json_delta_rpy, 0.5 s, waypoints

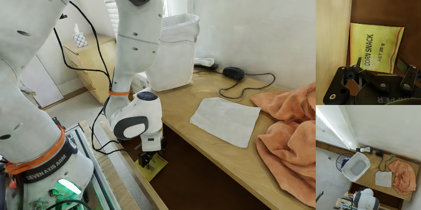R 268 -13 -192, -12 -1 -99, 98 17 -12, 88. Camera 120 -385 423, 40 68 -61, 79 -60 -15

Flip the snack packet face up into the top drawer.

{"arm": {"position": {"x": -2.7, "y": 6.3, "z": -15.1}, "rotation": {"roll": 0.5, "pitch": 0.9, "yaw": 0.5}}}
